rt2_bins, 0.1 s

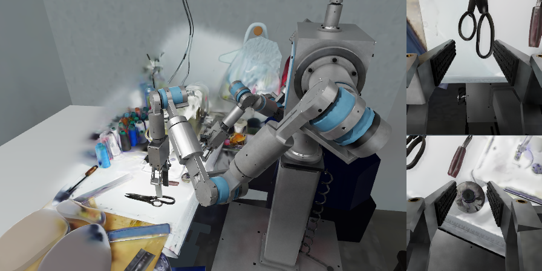R 426 42 68, 57 24 -79, 38 -93 -1, 41. L 474 227 83, 4 -3 -100, 0 -100 3, 49. Camera 123 890 754, 24 -82 -52, -96 -28 -1

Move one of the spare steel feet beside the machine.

0 128 128 128 128 128 128 140 128 128 128 128 128 128 124
